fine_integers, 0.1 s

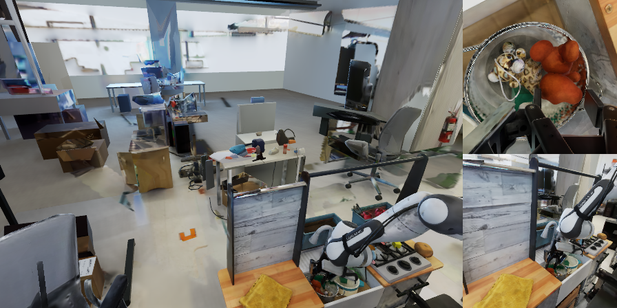R 614 76 -21, 2 28 -96, 42 87 26, 50. Camera 4 646 972, 89 -21 -41, -23 -97 0
61404,7574,-2119,-6649,-29907,-4376,4978

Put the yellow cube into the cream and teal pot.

61327,6770,5117,-6698,-29934,-4283,4939
